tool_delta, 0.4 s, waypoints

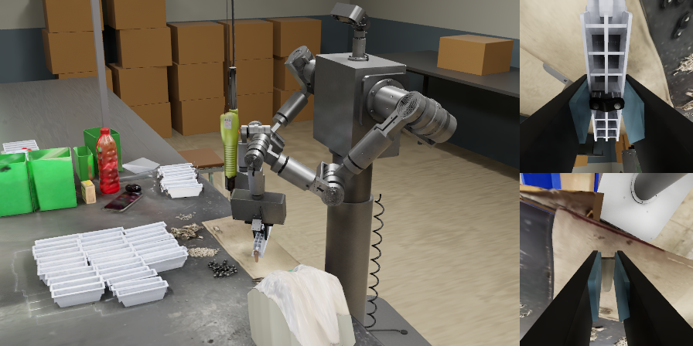R -52 826 1876, 0 100 1, 70 1 -71, 11. L 4 775 1598, 7 94 33, -97 -1 23, 24. Camera 871, 0 34 94, 100 0 0

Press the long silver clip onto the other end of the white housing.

R499503486499499435489 L500500500500500500490
